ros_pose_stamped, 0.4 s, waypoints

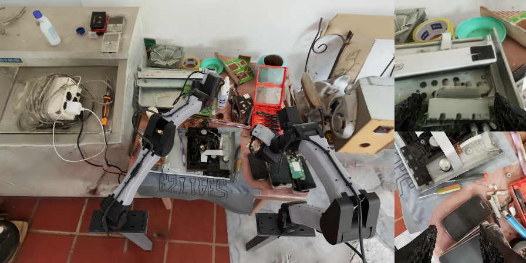R 231 -214 152, 22 35 -91, 85 -52 0, 48. L 625 -3 85, 86 7 -51, -1 -99 -16, 81. Camera -192 24 964, 53 0 -85, 2 -100 1
right_pose: {position: {x: 0.2313, y: -0.2140, z: 0.1524}, orientation: {x: -0.853, y: -0.478, z: -0.185, w: 0.104}}
right_gripper: {position: 0.0484}
left_pose: {position: {x: 0.6248, y: -0.0025, z: 0.0854}, orientation: {x: -0.866, y: 0.045, z: -0.493, w: 0.066}}
left_gripper: {position: 0.0811}

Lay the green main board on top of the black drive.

right_pose: {position: {x: 0.2313, y: -0.2139, z: 0.1524}, orientation: {x: -0.852, y: -0.478, z: -0.185, w: 0.104}}
right_gripper: {position: 0.0485}
left_pose: {position: {x: 0.6232, y: -0.0027, z: 0.0830}, orientation: {x: -0.870, y: 0.046, z: -0.488, w: 0.064}}
left_gripper: {position: 0.0737}
